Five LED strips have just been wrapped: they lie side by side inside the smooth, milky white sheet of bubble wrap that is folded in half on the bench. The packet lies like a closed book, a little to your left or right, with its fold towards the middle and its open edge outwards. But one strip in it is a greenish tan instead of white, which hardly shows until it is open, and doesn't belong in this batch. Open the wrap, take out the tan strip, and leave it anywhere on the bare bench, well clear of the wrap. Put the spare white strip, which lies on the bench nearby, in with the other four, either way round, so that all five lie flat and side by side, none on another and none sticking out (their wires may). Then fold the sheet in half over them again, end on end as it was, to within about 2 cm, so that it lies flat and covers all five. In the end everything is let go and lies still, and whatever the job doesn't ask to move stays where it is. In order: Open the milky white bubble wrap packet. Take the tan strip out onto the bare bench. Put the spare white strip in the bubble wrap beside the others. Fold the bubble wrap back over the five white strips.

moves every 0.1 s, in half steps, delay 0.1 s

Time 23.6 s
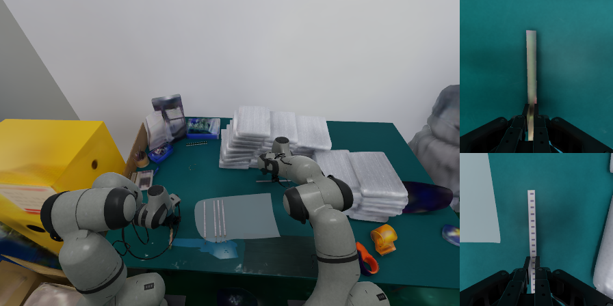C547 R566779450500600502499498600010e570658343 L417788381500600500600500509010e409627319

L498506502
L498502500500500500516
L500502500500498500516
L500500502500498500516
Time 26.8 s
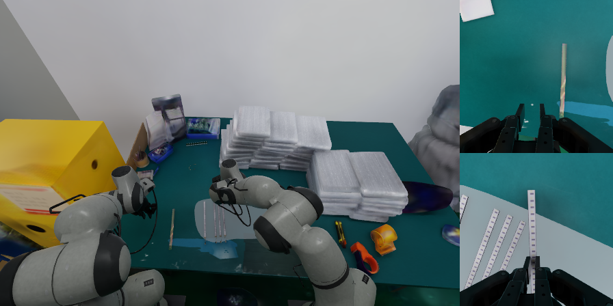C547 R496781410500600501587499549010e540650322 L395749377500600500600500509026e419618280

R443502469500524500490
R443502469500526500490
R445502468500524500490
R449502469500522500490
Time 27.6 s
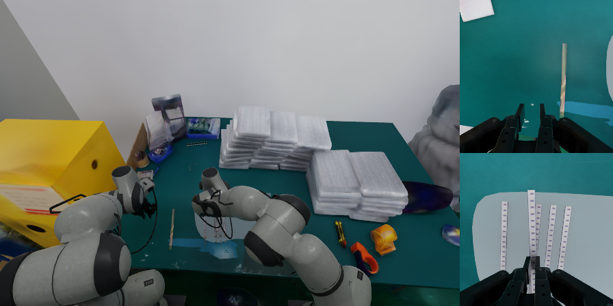C547 R474781398500600500598500518010e532652315 L395749377500600500600500509026e419618280

R484502491500508498490
R491502496
R493500495500504500490
R493500495
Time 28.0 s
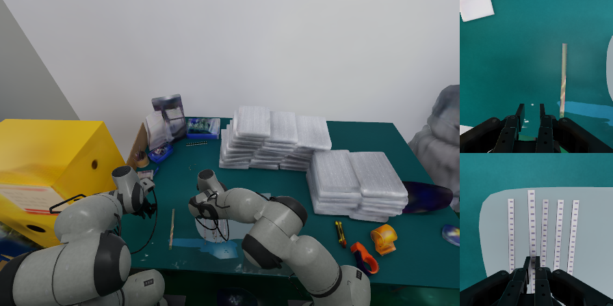C547 R471781396500600500599500513010e530653314 L395749377500600500600500509026e419618280

R488500492500504500490
R486500491500506500490
R486500493500506500490
R495502497
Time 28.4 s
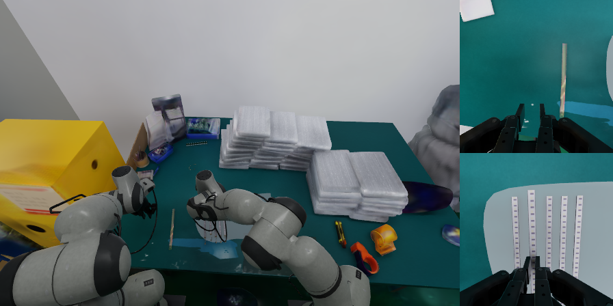C547 R468781395500600500600500509010e530653314 L395749377500600500600500509026e419618280

hold
hold
hold
hold
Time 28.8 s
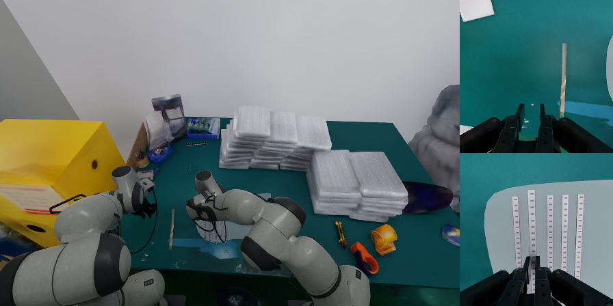C547 R468782395500600500600500509010e529654314 L395749377500600500600500509026e419618280

R500510498
R500518498
R500522498
R498516500
R498512498
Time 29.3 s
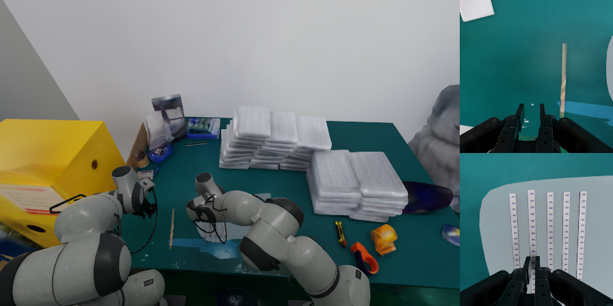C547 R469785394501600500600499509010e528655314 L395749377500600500600500509026e419618280

R498512498
R500514500
R500512502
R498508502
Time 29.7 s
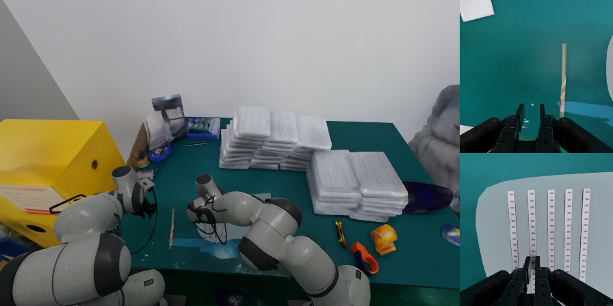C547 R469787394501600500600499509010e528656314 L395749377500600500600500509026e419618280

R498506500
R498502500500500502514
R498502500500500502508
R498502500500500500508
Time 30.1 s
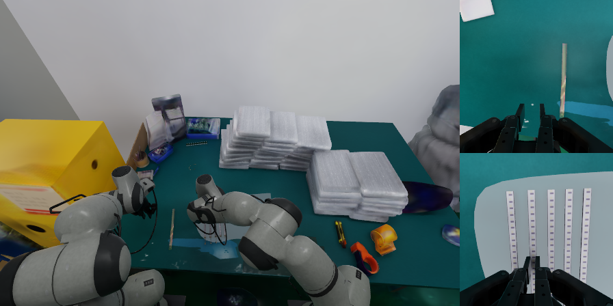C547 R468788394500600500600500509018e528656315 L395749377500600500600500509026e419618280

hold
hold
hold
R502474500
R504446499
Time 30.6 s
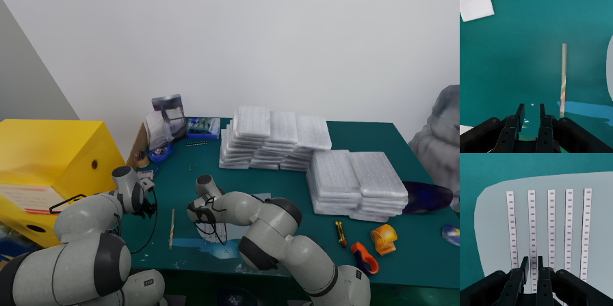C547 R468788394500600500600500509018e528655315 L395749377500600500600500509026e419618280

R535446499498500500522
R567468497500500500522
R561498500500500500519
R553500498502498500510
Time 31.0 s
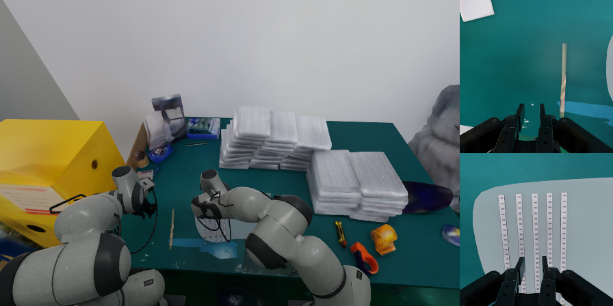C547 R476780394500600500600500508034e533649313 L395749377500600500600500509026e419618280

R556496497
R577496499
R578496501
R571498498
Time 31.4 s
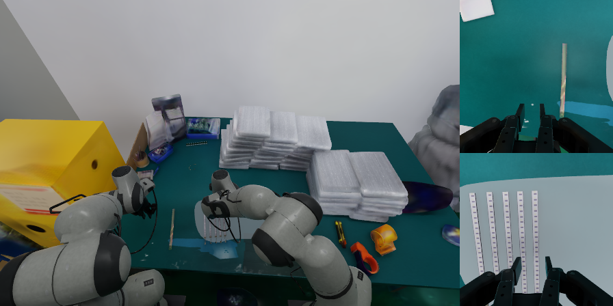C547 R491780394500600500600500509040e539644313 L395749377500600500600500509026e419618280

R569500498
R571498498
R573496498
R573498498
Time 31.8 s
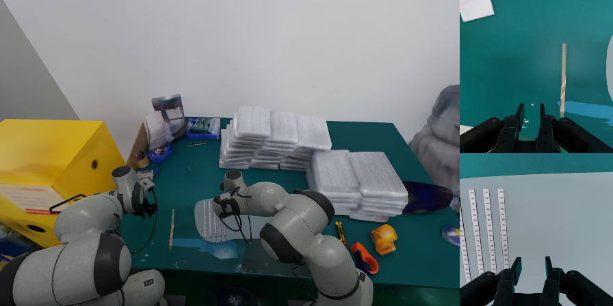C547 R503780394500600500600500509040e544640313 L395749377500600500600500509026e419618280

R573498498
R571500498
R569498498
R571498498
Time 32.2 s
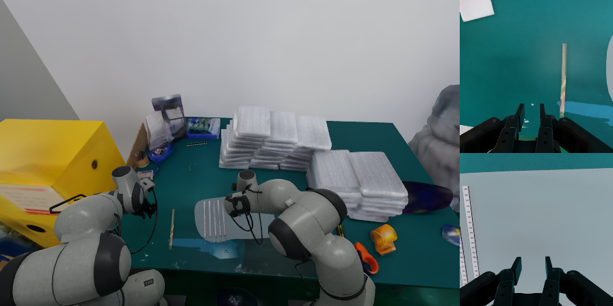C547 R520781394500600500600500509040e551636313 L395749377500600500600500509026e419618280

R571498498
R571498498
R571498498
R571498498
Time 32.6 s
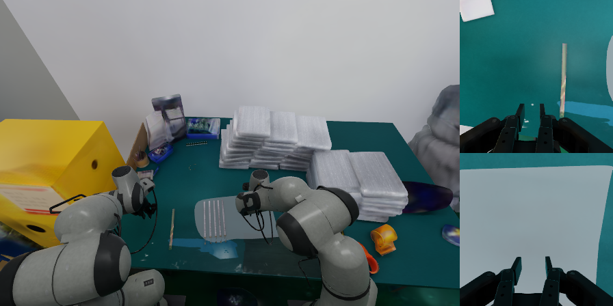C547 R533781394500600500600500509040e555634313 L395749377500600500600500509026e419618280

R571498496
R571498496
R567498497
R559498498
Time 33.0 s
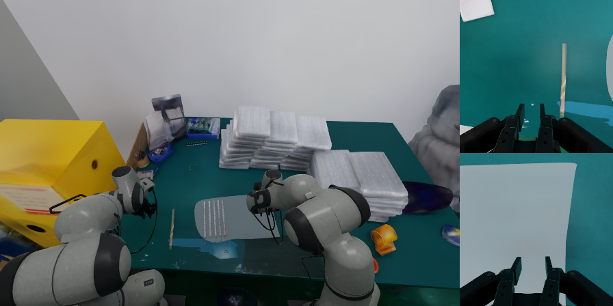C547 R550781394500600500600500509040e561632314 L395749377500600500600500509026e419618280

R542498498
R532500498
R528498498
R528498498
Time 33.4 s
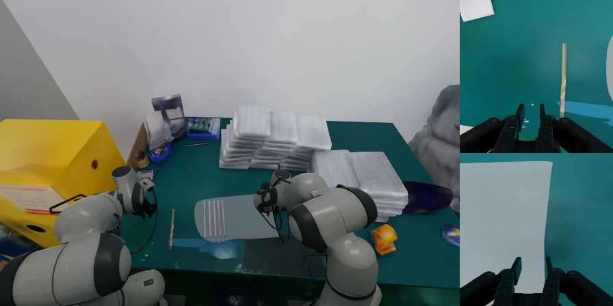C547 R557781394501600500600499509040e564631314 L395749377500600500600500509026e419618280

R524498497
R518498496
R514498497
R514498497
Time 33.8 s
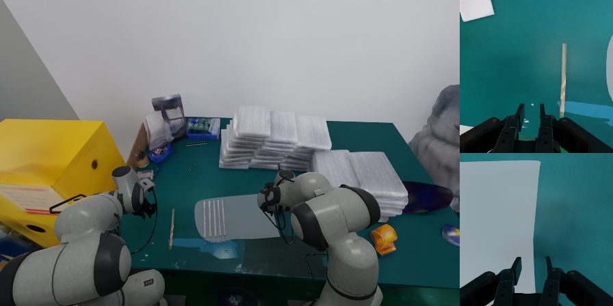C547 R561781394501600500600499509040e565631314 L395749377500600500600500509026e419618280

R516498497
R518498498
R510496498
R504496497
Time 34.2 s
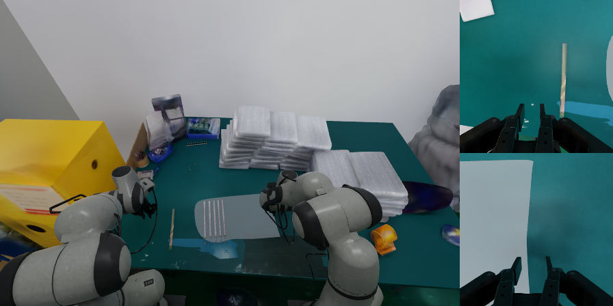C547 R564781394501600500600499509040e566631315 L395749377500600500600500509026e419618280

R499498496
hold
hold
hold
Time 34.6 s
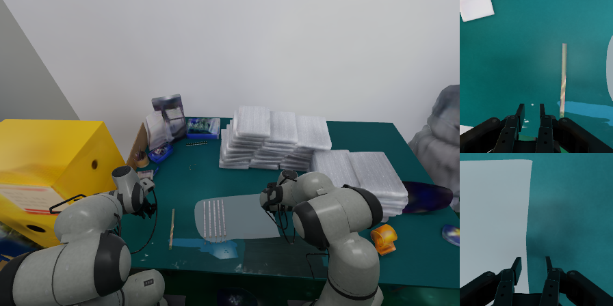C547 R564781394500600500600500509040e566631314 L395749377500600500600500509026e419618280

hold
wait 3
R500510500
R498520498
R496524499
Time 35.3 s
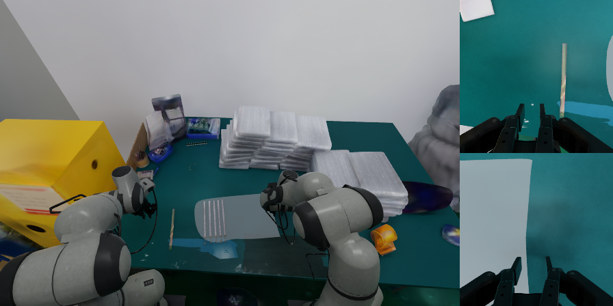C547 R564782394500600500600500509040e566631314 L395749377500600500600500509026e419618280

R496518501
R496512503
R498512502
R498512502
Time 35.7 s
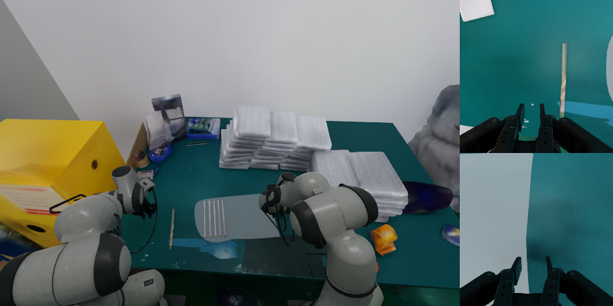C547 R564785393500600500600500509040e565633316 L395749377500600500600500509026e419618280

R498512502
R498510502
R499510504
R499508504
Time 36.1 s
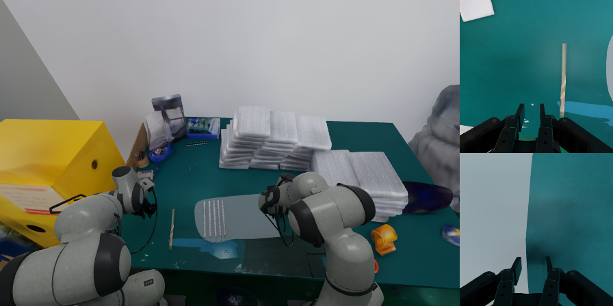C547 R563787393500600500600500509040e565634318 L395749377500600500600500509026e419618280

R498504502500502500460
R500504502500502500460
R500502502500500500463
R500502500500500500473
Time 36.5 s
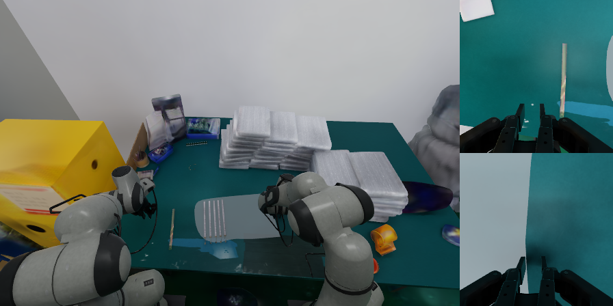C547 R563788393500600500600500509017e564634318 L395749377500600500600500509026e419618280

R498502500500500500483
R498502500500500500491
R500502502500500500491
R500500502500500500491
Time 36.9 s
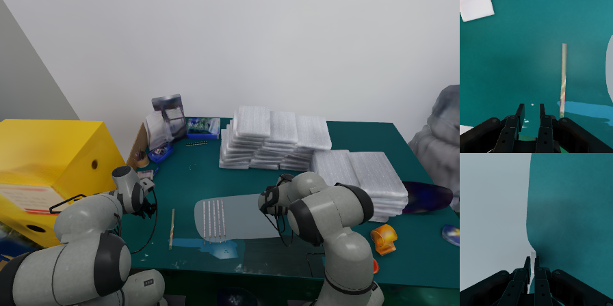C547 R563788393500600500600500509009e564634318 L395749377500600500600500509026e419618280

hold
hold
R500482498
R500462498
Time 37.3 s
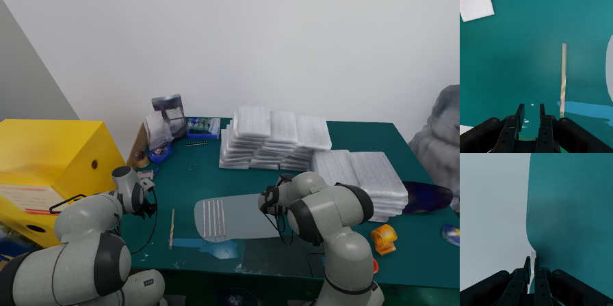C547 R563787394500600500600500509009e565633317 L395749377500600500600500509026e419618280

R495432497
R491418494
R480408494
R474402493
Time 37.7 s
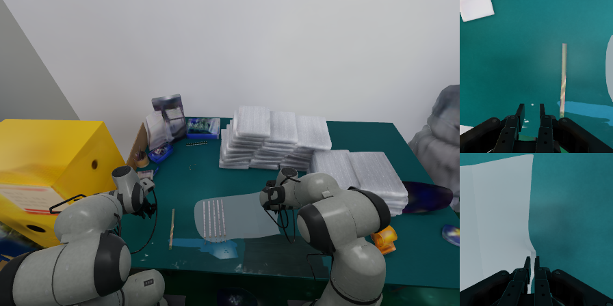C547 R561771394500600501600500509009e570627308 L395749377500600500600500509026e419618280

R462402491
R455406491
R443416491
R437420492
